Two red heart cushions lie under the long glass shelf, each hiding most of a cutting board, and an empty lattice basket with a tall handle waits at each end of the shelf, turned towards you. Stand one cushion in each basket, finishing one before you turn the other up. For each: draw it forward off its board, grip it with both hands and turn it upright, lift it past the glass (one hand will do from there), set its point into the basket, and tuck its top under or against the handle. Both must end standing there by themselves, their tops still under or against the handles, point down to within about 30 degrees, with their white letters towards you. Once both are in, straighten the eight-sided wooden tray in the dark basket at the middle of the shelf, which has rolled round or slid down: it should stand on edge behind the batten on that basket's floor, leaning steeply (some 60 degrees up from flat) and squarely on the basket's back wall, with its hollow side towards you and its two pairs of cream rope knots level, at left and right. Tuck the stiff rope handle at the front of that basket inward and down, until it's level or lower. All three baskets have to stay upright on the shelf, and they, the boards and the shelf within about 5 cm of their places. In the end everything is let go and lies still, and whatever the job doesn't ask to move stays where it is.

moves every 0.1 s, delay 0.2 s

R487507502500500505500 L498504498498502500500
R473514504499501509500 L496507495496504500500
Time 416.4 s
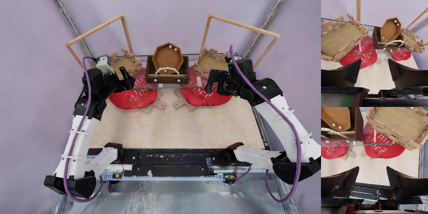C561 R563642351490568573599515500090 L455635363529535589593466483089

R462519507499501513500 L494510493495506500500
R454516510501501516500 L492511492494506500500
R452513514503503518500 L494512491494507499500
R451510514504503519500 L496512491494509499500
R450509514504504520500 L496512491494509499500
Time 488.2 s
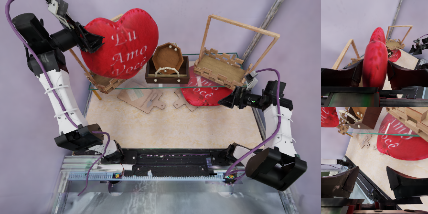C561 R579660344435546560573558535089 L440587379571504571571493430067

R502495490501495505500 L468501529509487505490
R505494493501497505500 L469501528508488504490
R504494495502498505500 L471502526507488504490
R502493495502498505500 L473502524506489503490
R500492496503498505500 L474501522506489503490
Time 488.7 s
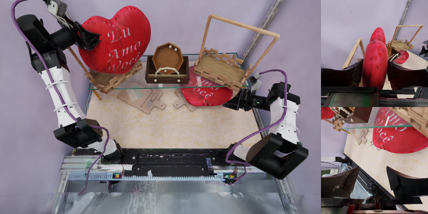C561 R585664341435551556574559532089 L434590387566502575575497434067

R500492498503498505500 L475500520506489503490
R500492498502498506500 L476501520506489503490
R500492499502498506500 L476501520505489503490
R499492499503499506500 L477502519505489503490
R496491499503499506500 L478501517505489503490
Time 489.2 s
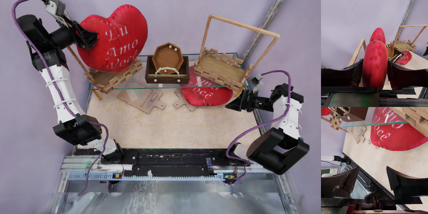C561 R588665340436553555575559531089 L431591391565501576576498435067

R494490499504499506500 L480499515505489503490
R493489500504499506500 L481497513505490504490
R493489501504499506500 L482498512505490503490
R493489501504499506500 L482498512505490503490
R493489501504499506500 L483497512505490503490
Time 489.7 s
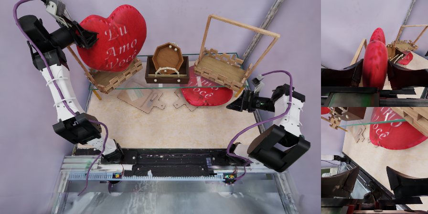C561 R589666340436554554575559531089 L430592392564501577577498436067

R493489501504499506500 L484498511505491503490
R494489502504499506500 L487499509503493503490
R495490502504500505500 L491500507502495502490
R496492502504500504500 L495500504501497501490
R497495502502500503500 L498499501
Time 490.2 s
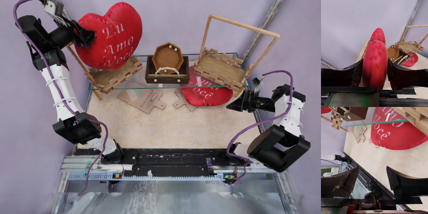C561 R588665340434552554573560532089 L426591395559499581581501441067

R498498501 L501498499
L502498498
L502498498
L502498498
L502499498
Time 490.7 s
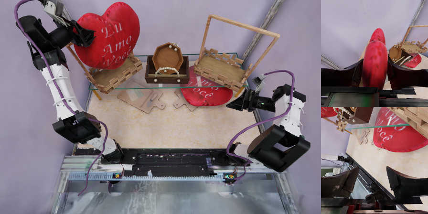C561 R588663340432548556571562533089 L425592396557499582582502443067

L502499498
L502499498
L502499498
L502499498
L502509495501503501490
L502520492501504502490
L501529491500504501490
L501528490501503500490
L501520490503501501490
L502513491504500501490
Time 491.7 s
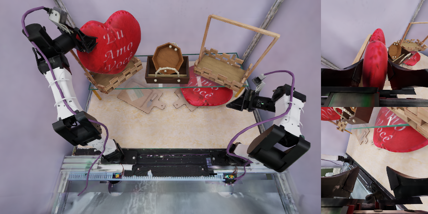C561 R588663340432548556571562533089 L424601396559501581581499441067

L501507492504500500490
L503501493
L502502495502499499490
L502502495
L501504495500498498490
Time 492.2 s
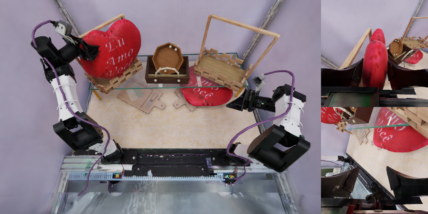C561 R588663340432548556571562533089 L423609395559500581581501441067

L501504495500498497490
L500504495499498497490
L500505496499497496490
L500504496499498496490
L501502496499498497490
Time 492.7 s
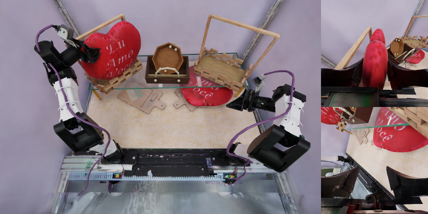C561 R588663340432548556571562533089 L423612394558499581581502442067

L502499496498499497490
L502497496498499497490
L502497496498499497490
L502497496498499497490
L502497496498499497490
L502498497498499497490
L502499497498499498490
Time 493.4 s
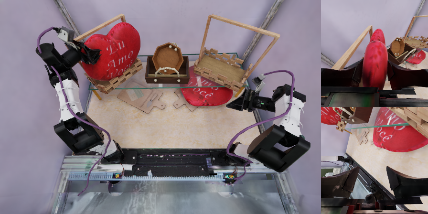C561 R588663340433549556572562533089 L422613394557498582582501443067

L501502499498500498490
L501504500497500498490
L501505501497501498490
L501505501497501498490
L501505500
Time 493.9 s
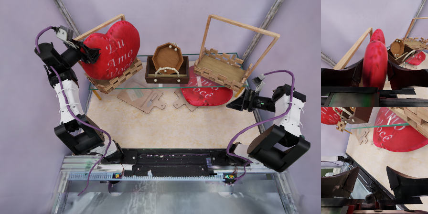C561 R588663340433549556572562533089 L422611393556497583583501444067

L501504500
L501504500
L501504500
L501503500499501499517
L501503500499501499517
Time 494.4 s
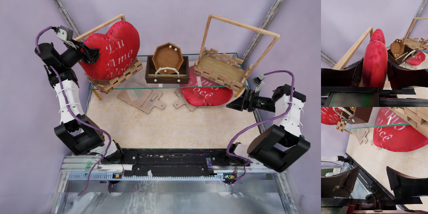C561 R588663340433549556571562533089 L422612393555497583583500445067

L501503500499501499516
L499503502
L497502503
L497502503
L497502503
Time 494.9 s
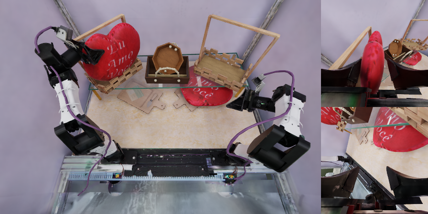C561 R588663340433549556571562533089 L423612393557498582582496443083

L498494500502497509500
L499487498503494515500
L497480497503492521500
L497472496505491524500
L496474496504490526500
L495482497503489526500
L492487497502488525500
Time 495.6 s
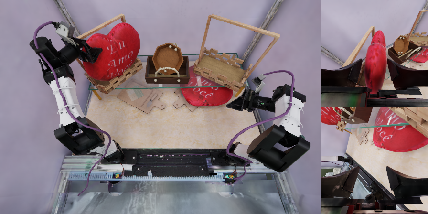C561 R588663340433549556571562533089 L421608393551505586585512449083

L490490498501488525500
L486490501501489526500
L484487505502489526500
L486491506502492520500
L486499510501495514500
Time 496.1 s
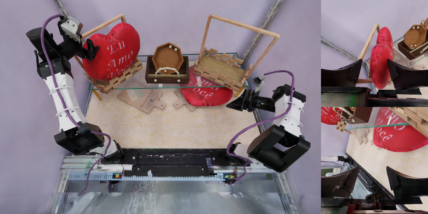C561 R588663340433549556571562533089 L419603392539515591583537459083

L487502511500497510500
L488498512502499508500
L490494510503499507500
L491492508504499507500
L491488508504499507500
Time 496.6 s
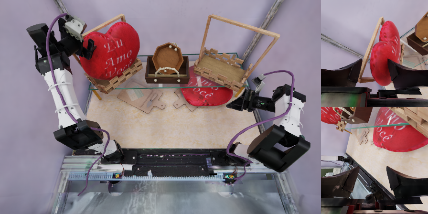C561 R588663340433549556571562533089 L415605395532520593579549462083

L489487508505499507500
L490488507504499506500
L492491505503499504500
L492490504503499504500
L493490503503499503500
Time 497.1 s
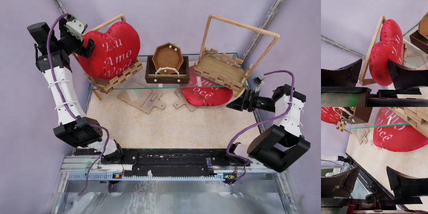C561 R588663340433549556571562533089 L414605398532521593576552462083

L493490503504499503500
L493490503504498503500
L494491503504498503500
L495491503503499502500
L497492502503499502500
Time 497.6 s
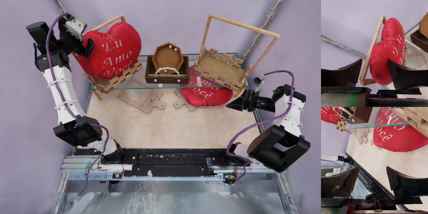C561 R588663340433549556571562533089 L413604398532521593576553462083

L498493501503499501500
L499497501
hold
hold
L499502499
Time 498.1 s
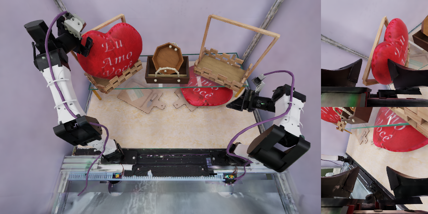C561 R588663340433549556571562533089 L412602399531519593575555464083

L500503499
L500504499
L500504498
L500503498
L501503498
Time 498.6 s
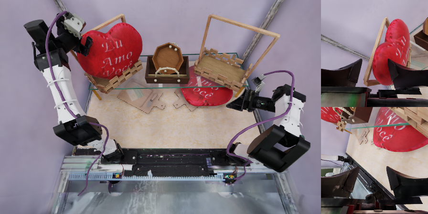C561 R588663340433549556571562533089 L412601399531517594574557465083

L501503498
L501503498
L504500495497500497500
L508496491497499495500
L516487483495499490500
L524477476495498486500
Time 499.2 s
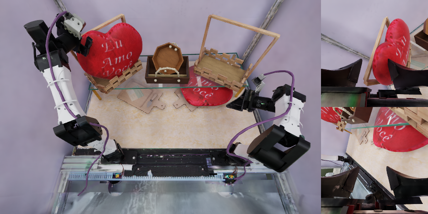C561 R588663340433549556571562533089 L412602399530517594575556466083

L538475471496500484500
L549478469497501483500
L557486469497503482500
L544493477497503485500
L539507486494502485500
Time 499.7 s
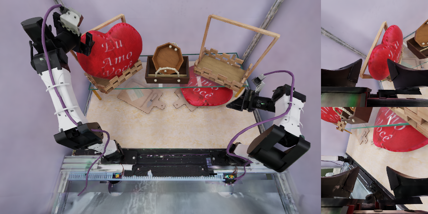C561 R588663340433549556571562533089 L418596391527518595584544468083

L538516493492502484500
L545524496491502482500
L539515496494503486500
L537510495496502486500
L536506496498501486500
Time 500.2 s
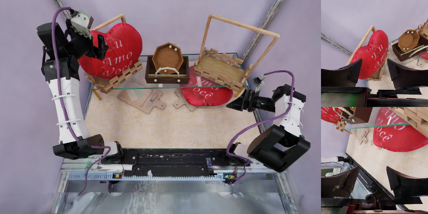C561 R588663340433549556571562533089 L434601385532521592590525464083

L541514497496501484500
L535509499498502487500
L533509500498502487500
L533509500498501485500
L539514498497501484500
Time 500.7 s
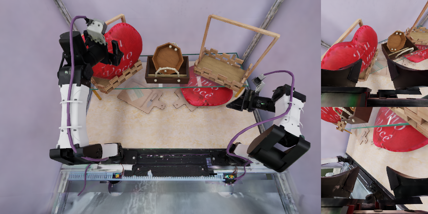C561 R588663340433549556571562533089 L447609383535525590592508462083

L545516497496502482500
L543515498497502482500
L542514499497501481500
L531505500499500485500
L532504500499500486500
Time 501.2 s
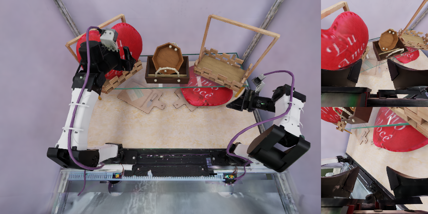C561 R588663340433549556571562533089 L459620381539529588592489463083

L535505500499501485500
L541512499498501484500
L534508499498502486500
L535507500499501486500
L536506500499501485500
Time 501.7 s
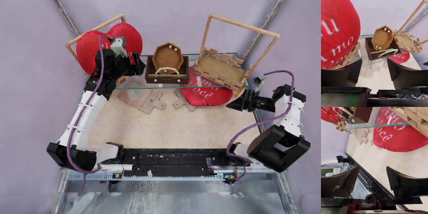C561 R588663340433549556571562533089 L470630380541531586590473466083

L541514500497501484500
L536510499498502486500
L536510501498501486500
L537513501497500485500
L542520500496500484500
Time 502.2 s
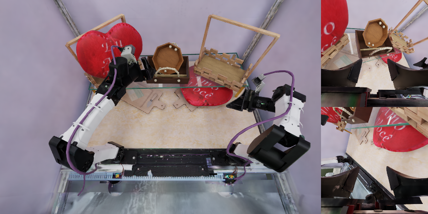C561 R588663340433549556571562533089 L481637377545531584586458470083

L537517500496501486500
L536515500496501485500
L538513499497500484500
L542517497496500483500
L537514497497501486500
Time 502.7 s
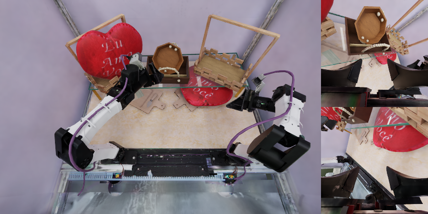C561 R588663340433549556571562533089 L491646376547531583580445476083

L537514497496501485500
L537513497497500484500
L542518495496500482500
L537515495496501485500
L536516495496500485500
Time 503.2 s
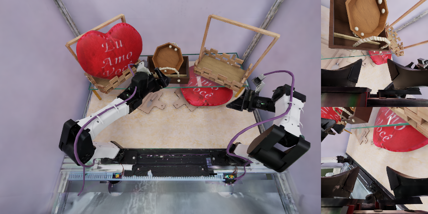C561 R588663340433549556571562533089 L502656374549531581572433483083

L536514496496499484500
L540519494496499482500
L535517494496500485500
L535517493496500485500
L535513493496499483500
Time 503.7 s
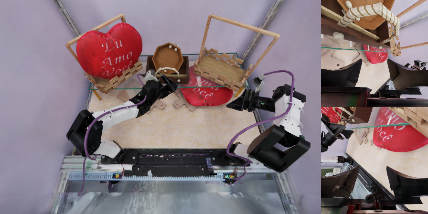C561 R588663340433549556571562533089 L513667371551532580562422491083

L540517491496499482500
L534515491496500485500
L534516489496500485500
L533514489496499483500
L537518488495499481500
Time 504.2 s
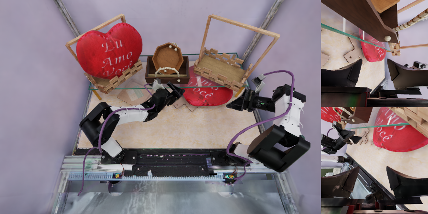C561 R588663340433549556571562533089 L523677368553532578552414500083

L531517488496500485500
L529518487495500483500
L527516488495499481500
L527519488495498480500
L522515489496499485500
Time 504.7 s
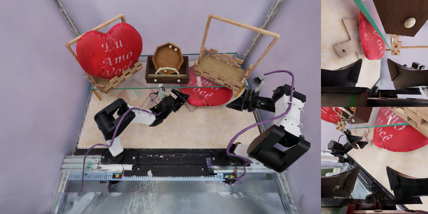C561 R588663340433549556571562533089 L532686365555530578538408508083

L522510488497500487500
L522502490498500487500
L522503491499501487500
L521507491498501490500
L520503492499501491500
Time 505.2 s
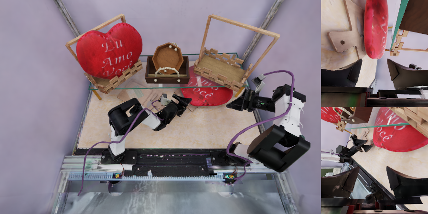C561 R588663340433549556571562533089 L537694362556527578525404516083

L521498493500502491500
L521496494501502491500
L520497495501502492500
L521497495501502492500
L521495495501502492500
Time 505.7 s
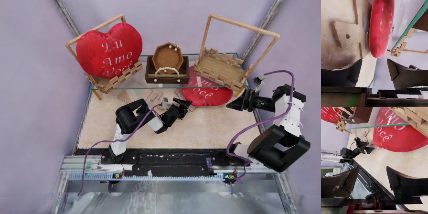C561 R588663340433549556571562533089 L539699360556527578519404520083

L520493495501503493500
L517492496501503495500
L515491497502503495500
L515491497502503496500
L515491496502503496500
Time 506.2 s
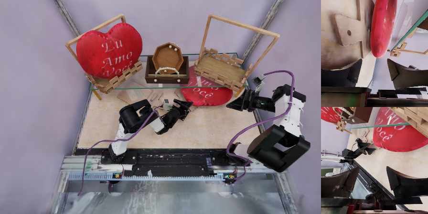C561 R588663340433549556571562533089 L540701359556526579516404521083

L515492496502503496500
L513494496501503497500
L509497497501503498500
L504500498
L502501499
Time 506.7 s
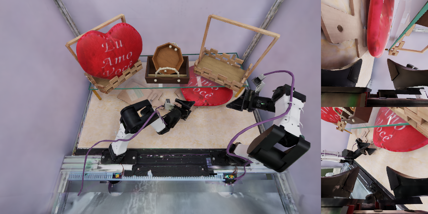C561 R588663340433549556571562533089 L543698359558523578513403519083

L501501498
hold
hold
hold
hold
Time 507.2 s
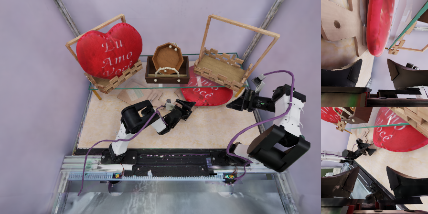C561 R588663340433549556571562533089 L544698358559523577512403519083

hold
hold
L499500508500500501506
L499500514500500501506
L499500521
L497502526
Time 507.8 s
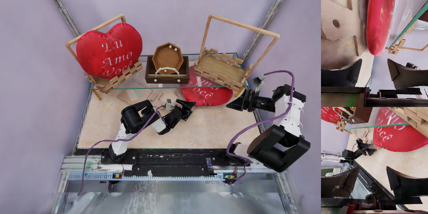C561 R588663340433549556571562533089 L545698358560522577512403519086

L495507527
L496509525499500504500
L499511523498501504500
L503510522498501504500
L502510515498500504500
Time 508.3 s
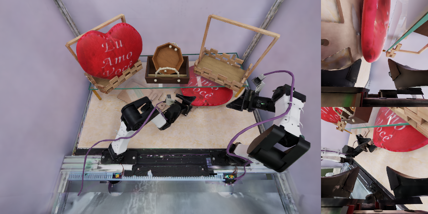C561 R588663340433549556571562533089 L545696367560520577510402518088

L503511513498500504500
L502512511498500504500
L503511513498500504500
L500510511498499504500
L499509511498499504500
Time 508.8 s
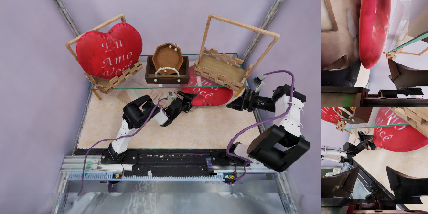C561 R588663340433549556571562533089 L548697371561520577510402518088

L499509511498499504500
L500509512499499504500
L500510513499499504500
L498510511499499503500
L497509509498499503500
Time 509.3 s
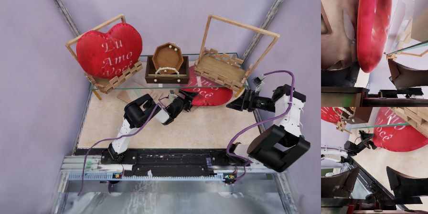C561 R588663340433549556571562533089 L550697373561520576510402518088

L496508507498499503500
L495506506498499503500
L495506506499498503500
L495507506499498503500
L495506506499498503500
